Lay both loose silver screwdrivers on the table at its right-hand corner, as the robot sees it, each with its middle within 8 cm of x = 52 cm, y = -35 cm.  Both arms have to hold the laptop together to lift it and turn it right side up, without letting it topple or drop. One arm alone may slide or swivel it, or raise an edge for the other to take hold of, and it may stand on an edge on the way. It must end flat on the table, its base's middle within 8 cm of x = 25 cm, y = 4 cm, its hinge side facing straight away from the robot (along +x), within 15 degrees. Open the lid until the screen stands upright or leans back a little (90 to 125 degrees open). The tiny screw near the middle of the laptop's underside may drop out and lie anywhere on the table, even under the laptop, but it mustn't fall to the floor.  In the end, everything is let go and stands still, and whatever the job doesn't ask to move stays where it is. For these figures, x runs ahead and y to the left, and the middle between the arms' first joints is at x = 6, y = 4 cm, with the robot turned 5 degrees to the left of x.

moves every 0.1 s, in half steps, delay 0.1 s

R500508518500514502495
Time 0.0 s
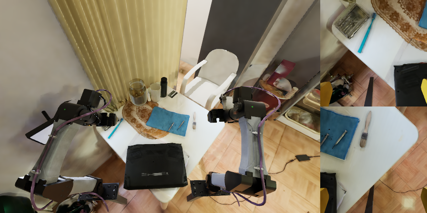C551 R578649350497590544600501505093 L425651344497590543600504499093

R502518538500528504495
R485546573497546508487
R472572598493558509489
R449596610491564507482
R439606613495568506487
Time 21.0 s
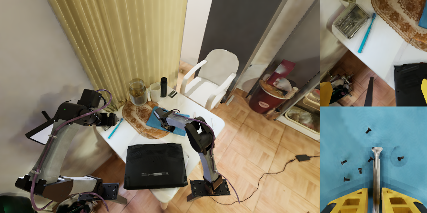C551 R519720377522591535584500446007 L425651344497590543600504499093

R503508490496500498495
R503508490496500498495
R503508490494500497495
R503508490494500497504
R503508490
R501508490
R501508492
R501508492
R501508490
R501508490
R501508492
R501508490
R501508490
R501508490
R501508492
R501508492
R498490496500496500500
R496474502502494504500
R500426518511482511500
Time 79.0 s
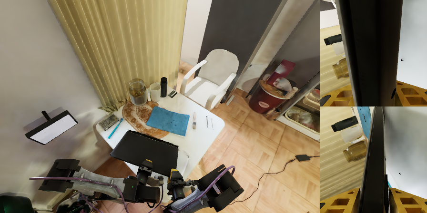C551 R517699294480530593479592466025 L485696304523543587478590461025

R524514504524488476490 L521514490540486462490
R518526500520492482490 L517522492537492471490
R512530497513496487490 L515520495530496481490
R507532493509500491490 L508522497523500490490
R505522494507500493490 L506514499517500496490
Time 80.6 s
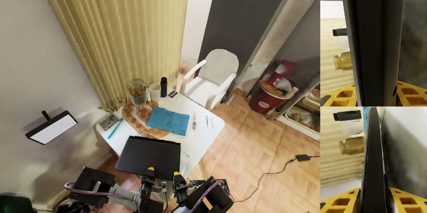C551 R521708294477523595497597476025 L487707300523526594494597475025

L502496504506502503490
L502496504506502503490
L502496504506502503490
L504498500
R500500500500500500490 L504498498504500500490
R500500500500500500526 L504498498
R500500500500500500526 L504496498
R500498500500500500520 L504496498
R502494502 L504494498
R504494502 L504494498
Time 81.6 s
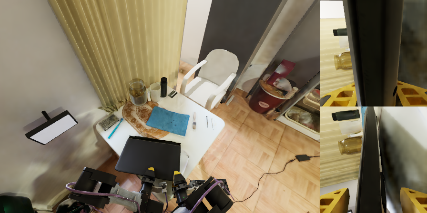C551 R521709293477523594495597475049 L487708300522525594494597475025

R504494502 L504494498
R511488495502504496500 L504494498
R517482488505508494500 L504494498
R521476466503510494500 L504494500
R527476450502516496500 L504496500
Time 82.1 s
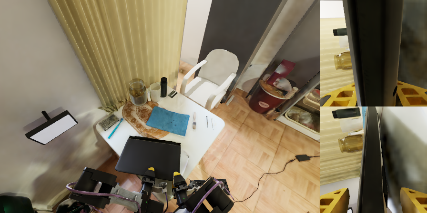C551 R520708291475523594496597476049 L488708300522525594494597475025

R532486437498518500500 L502496500
R539496433494520503500 L504496500
R544506438489520507500 L502496500506502497490
R546514442487520509500 L502498500509500493490
R540512460491516505500 L500506498515500493490
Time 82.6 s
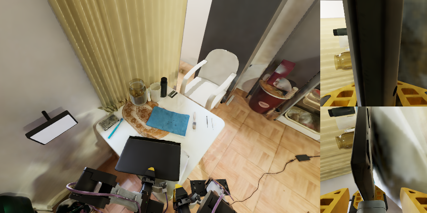C551 R521708276473527592493595470049 L488708300522525594494597475025

R533508473496512502500 L498514498519500494490
R527500493500512500500 L498516498519500496490
R522496502500512498500 L500514498514500499490
R519494508502514498500 L502506500510500499490
R517492508502512496500 L502500502506500501490
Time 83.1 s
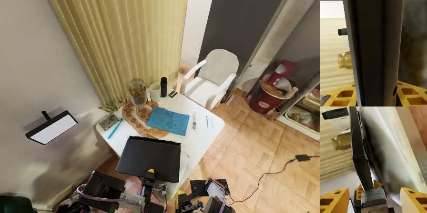C551 R523710270473531591490593465049 L487711299523518596495598483025

R517492508502512496500
R517492508502512496500 L502496502
R515492508504510498500 L502496502
R510494505502508498500 L502496502
R506496503 L502496502
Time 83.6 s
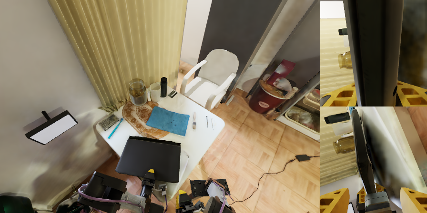C551 R525710270477531592490594466049 L487712299523517596495598483025

L502496502
L502496502
L502496502
L502496502
L502496502
L502496502
L502506498489502509490
L504516496474506520490
L501518494455508528514
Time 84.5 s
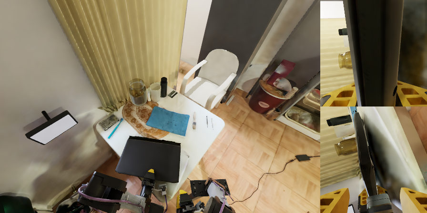C551 R525709270478530593490594467049 L488712298523518596495598482025

L493518493436510538513
L485516492430512537528
L478490498441510530518
L476494500441508526518
L476498502443506527509
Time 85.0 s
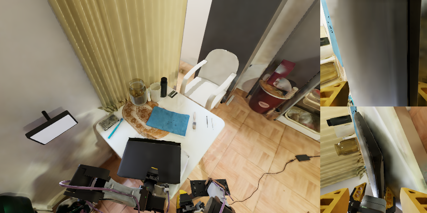C551 R525709270478530593490594467049 L490716297521561577479579443060

L482496500442502520511
L484494498442500518507
L485488509453494511507
L487486513463490508500
L487480511482490500500
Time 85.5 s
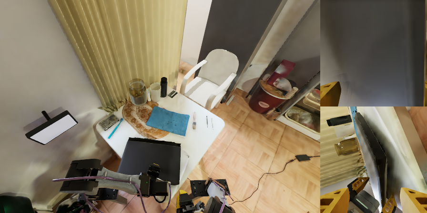C551 R525709270478530593489594467049 L489718295513585550470552420076

L487476511496488496500
L487472511507486493500
L483472504509484493500
L480464500521480488500
L476458496534478485500
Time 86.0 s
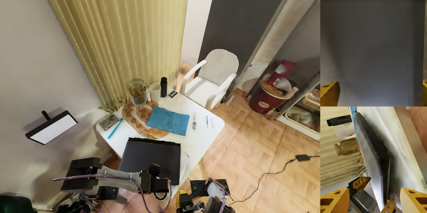C551 R525709270478530593489594467049 L489718295512586549471550418076

L473452485550476479489
L470452479561474474489
L469454493575470469483
L460472498579468474489
L458500496574472485486
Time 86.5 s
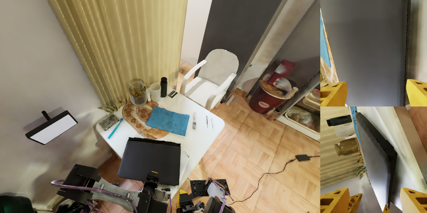C551 R525709270478530593489594467049 L491709286521565573485576437058

L460508496567478491491
L465512507551484495494
L467516513536488498500
L464514523526492505500
L464514521519494510500
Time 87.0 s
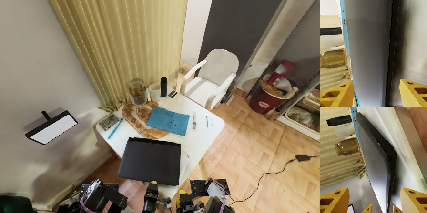C551 R525709270478530593489594467049 L491713281518539590495592461045

L464510521515494512500
L464506519513496511500
L464506521511494511500
L462508520511494513500
L462508520511496513500
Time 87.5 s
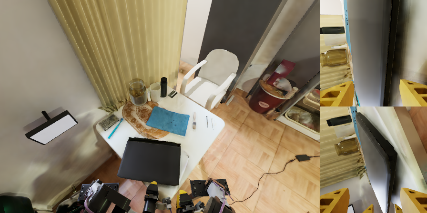C551 R525709270478530593489594467049 L491714281518536591497593464045

L462508520511496513500
L464508519509496513500
L468508517507496513500
L477508512503496510500
L483508506501496508500
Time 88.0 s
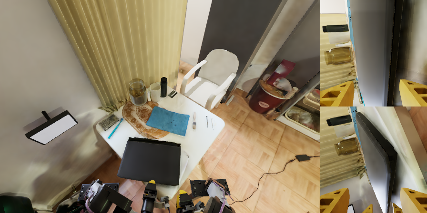C551 R525709270478530593489594467049 L488714283517532593494595468045

L490508503497496506500
L492510501496496504500
L494510499496496502500
L494508499
L494508499
L494508499
L496508500
L496508500
L496506500
L496508498
L496506498
L496506500
L496506500
L496506500
L496506500
L496506500
L496502500498496502500
L494496501498494504500
L497494508498492502500
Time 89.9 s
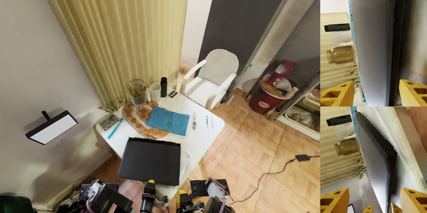C551 R525709270478530593489594467049 L487713284516531594493595470045

L505494511498494502500
L510494517
L512494523
L512494525
L512494525
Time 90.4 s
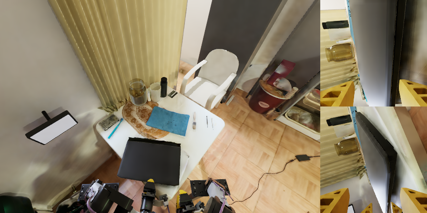C551 R525709270478530593489594467049 L486714286512532594491595469044

L510490519
L510486517
L510478519500498496500
L510468521
L510458523
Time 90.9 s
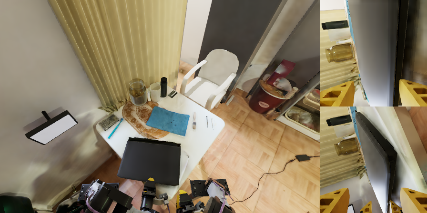C551 R525709270478530593489594467049 L486714286512533594490594469044

L511446527
L511436529
L513424531507502495500
L515420530509504495500
L517418530513506493500
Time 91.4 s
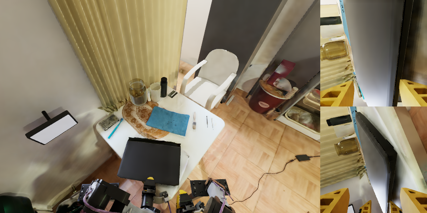C551 R525709270478530593489594467049 L485713287508540591491592461045

L519420530519508494500
L519420528521510492500
L521420528523510492500
L521420528523510492500
L521420528523510492500
L521420528523510492500
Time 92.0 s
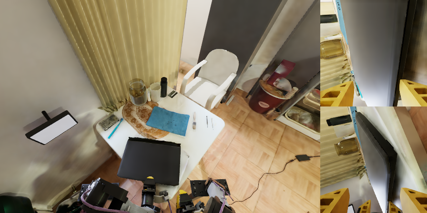C551 R525709270478530593489594467049 L485713287506543590491590458045

L522422526523512490500
L524424524525512490500
L524436522527514493500
L524450518529514495500
L525458514527514495500
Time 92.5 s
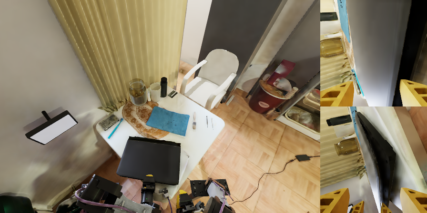C551 R525709270478530593489594467049 L484708289505543590492590457045

L527464513525514492500
L525470511521512490500
L525474509519512490500
L525476509517510490500
L525476509517510490500
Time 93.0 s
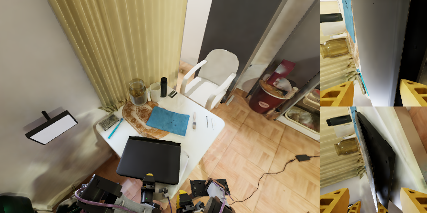C551 R525709270478530593489594467049 L484706289505541591490591459045

L525476509517510490500
L525476507517510490500
L525476509519510490500
L525476509517510490500
L525476507517512490500
L523480506515510489500
L524482504515510489500
L522486502513508489500
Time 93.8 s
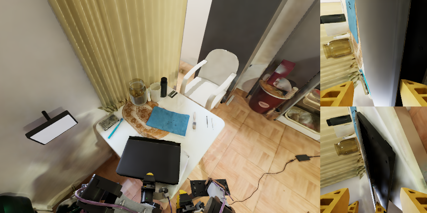C551 R525709270478530593489594467049 L485705290506539592490592462045

L522488502511508489500
L520488502511508489500
L520488502511508489500
L518492500507506491500
L516496498507506491500
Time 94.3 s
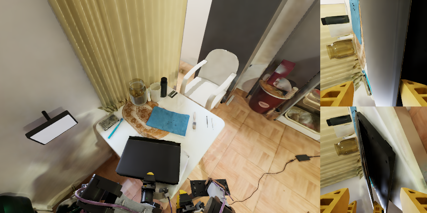C551 R525709270478530593489594467049 L486704291508536593490593465045

L516498498505504490500
L513502495501504492500
L511504495499502494500
L507508495497500494500
L507508495497500494500
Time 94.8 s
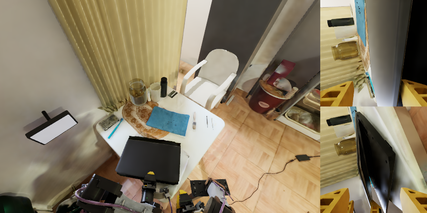C551 R525709270478530593489594467049 L487702291510533594491594468045

L507508495497500494500
L507508495497500494500
L505508494
L503508494
L499510494
L498510496
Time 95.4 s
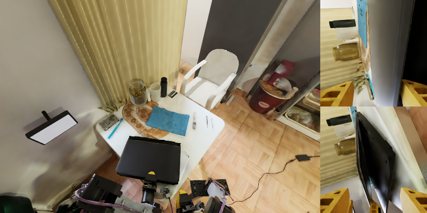C551 R525709270478530593489594467049 L488702291512531594493595469045

L502516496496502500500
L506522497494504499500
L505524509496506504508
L498526522495506512508
L484514539496502518511
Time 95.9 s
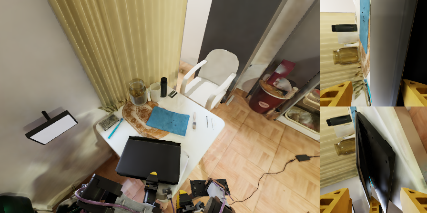C551 R525709270478530593489594467049 L491703292517529594497596471053

L482498544494500518506
L482474536495498514500
L481464526497500514500
L482452518499500514500
L482436522501500512500
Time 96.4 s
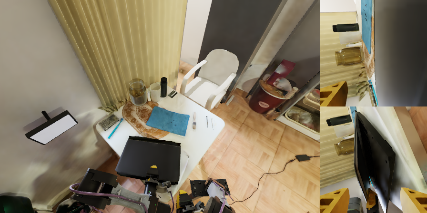C551 R525709270478530593489594467049 L491701298515529594494596471059

L483420526503500510500
L485410531505500513500
L489400535507500515500
L492394537507500515500
L496390542509502513500
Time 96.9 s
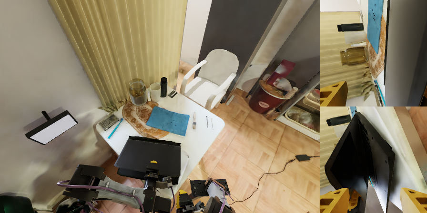C551 R525709270478530593489594467049 L491690302515530594495595470059

L497388546509502511500
L503388551509504507500
L509386555508504503500
L512388561510504499500
L518388566511504495500
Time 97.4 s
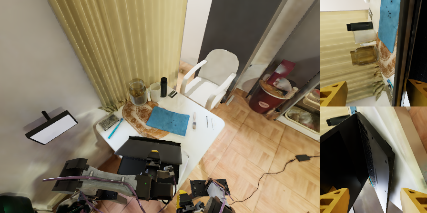C551 R525709270478530593489594467049 L492676311514529595491596472059

L519396572513506491500
L522404579513506487500
L520420582512508485500
L520438582509508487500
L518458578505510488500
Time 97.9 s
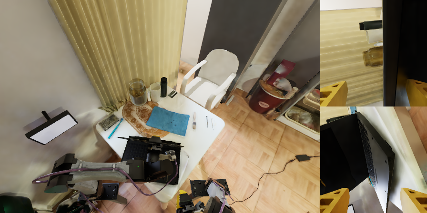C551 R525709270478530593489594467049 L494663328512523597492597478059

L519474576501510492500
L517488572497510494500
L519500570494510495500
L524508567492512499500
L532514561490514499500
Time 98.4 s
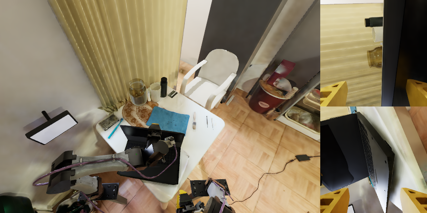C551 R525709270478530593489594467049 L492660342508522597494597479059

L539516554490518499500
L543518548490520497500
L544522544490520497500
L544524543488520497500
L542524538490522497500
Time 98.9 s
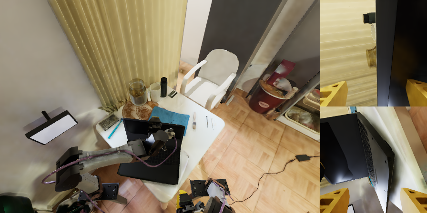C551 R525709270478530593489594467049 L492661351505524597494597477059

L543526534490522497500
L540526526490522497500
L540524520490520497500
L539522512492522497500
L539518508492522497500
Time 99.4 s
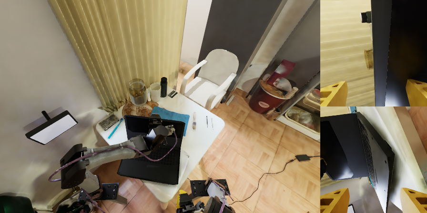C551 R525709270478530593489594467049 L493663356503525597493597475059

L540518506492522497500
L540518506492522495500
L540518504492522495500
L540518504492522495500
L538518502492522495500
L534516497492520495500
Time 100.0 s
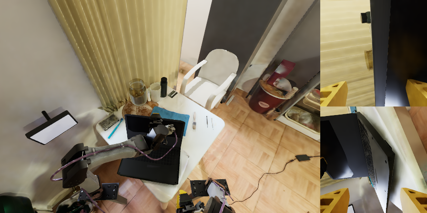C551 R525709270478530593489594467049 L493664358504525597492597475059

L533512495492518495500
L527508493494516495500
L521506494494512495500
L513502495496508498500
L504498496
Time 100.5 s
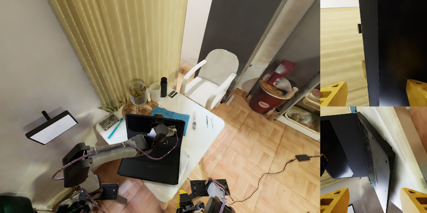C551 R525709270478530593489594467049 L498666357513529595492596472059

L498496498
L496496498
L496496498
L496496498
L496496498
L496496498
L496496500
L496496500
L496496500
L486496483500494502500
L475496465500490504500
L468486437500490504500
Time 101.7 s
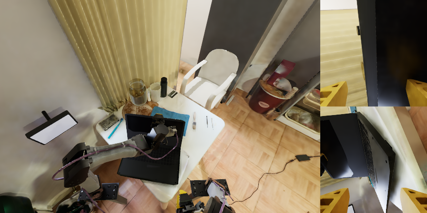C551 R525709270478530593489594467049 L497666357512529595492596472059

L469470407502494502500
L475462411502500498500
L479470428502502498500
L478494462
L480510482499496506500
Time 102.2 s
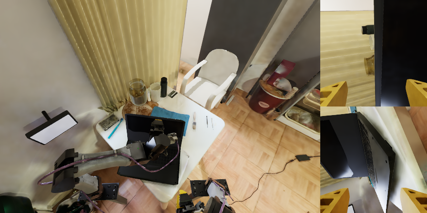C551 R525709270478530593489594467049 L497659342515527595495596473059

L481514490497496506500
L483512492499498506500
L485510492
L487508493
L487508493
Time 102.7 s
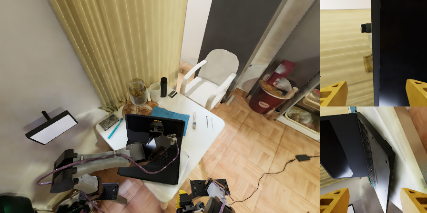C551 R525709270478530593489594467049 L496660342513528595493596473059

L490504495
L494502497
hold
hold
hold
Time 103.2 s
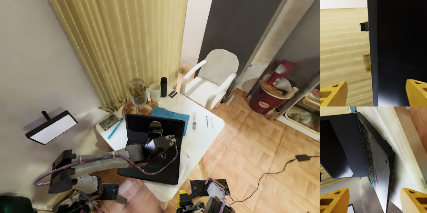C551 R525709270478530593489594467049 L495660341513528595493596473059

hold
hold
hold
hold
hold
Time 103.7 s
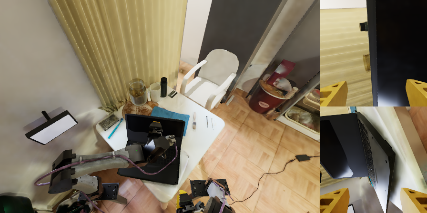C551 R525709270478530593489594467049 L495660341513528595492596473059

hold
hold
hold
hold
hold
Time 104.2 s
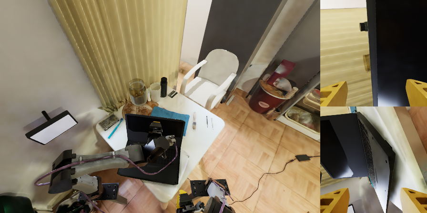C551 R525709270478530593489594467049 L495660341513528595492596473059

done
